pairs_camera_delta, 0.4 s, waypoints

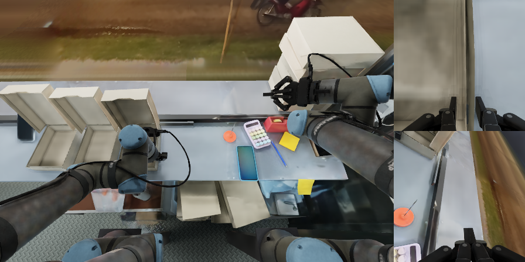R 278 -145 663, -70 -12 70, -1 -98 -18, 1. L -191 134 774, 1 37 93, 100 -1 0, 30. Camera 737, -1 -49 -87

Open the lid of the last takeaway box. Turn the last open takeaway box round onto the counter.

R: position x=+10 y=-7 z=-13 grip=+52 | L: position x=+14 y=-44 z=-74 grip=+22
